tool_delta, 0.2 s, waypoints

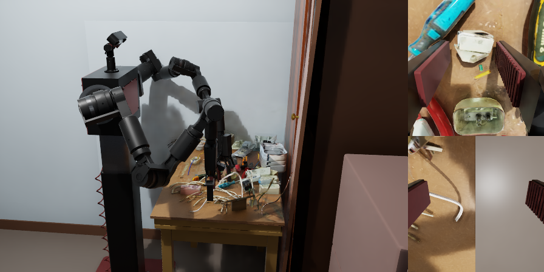R 29 734 1343, 1 100 0, -11 0 -99, 86. L 95 821 1652, 9 99 -13, -82 15 55, 46. Camera 847, 0 34 94, 100 0 0

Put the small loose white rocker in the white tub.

R500500500500500500500 L500495497500500500455
